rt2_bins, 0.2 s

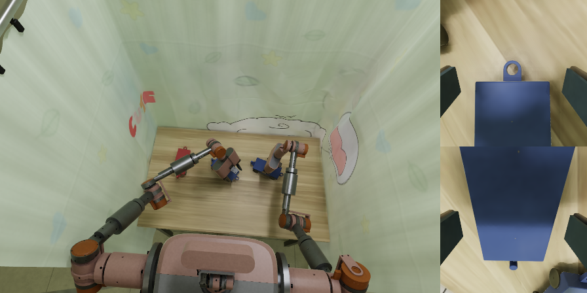R 561 -227 72, 5 15 -99, -94 34 1, 78. L 491 -53 78, -17 -43 -89, -82 56 -11, 78. Camera 24 -4 1399, 43 3 -90, 8 -100 1

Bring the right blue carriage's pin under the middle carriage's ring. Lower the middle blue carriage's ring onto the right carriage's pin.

0 129 128 130 128 128 128 0 128 128 128 128 128 128 0
